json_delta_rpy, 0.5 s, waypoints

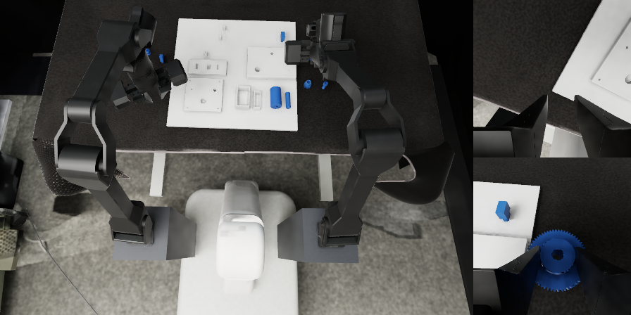R 530 -220 67, 71 3 -71, 4 -100 0, 30. L 340 216 111, 0 0 -100, 42 -91 0, 24. Camera -46 -7 838, 29 1 -96, 1 -100 0

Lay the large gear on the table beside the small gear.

{"right": {"position": {"x": -17.0, "y": -18.0, "z": -27.2}, "rotation": {"roll": 0.0, "pitch": 0.0, "yaw": -1.1}, "grip": 0.29}, "left": {"position": {"x": 0.0, "y": 0.2, "z": 0.2}, "grip": 0.29}}
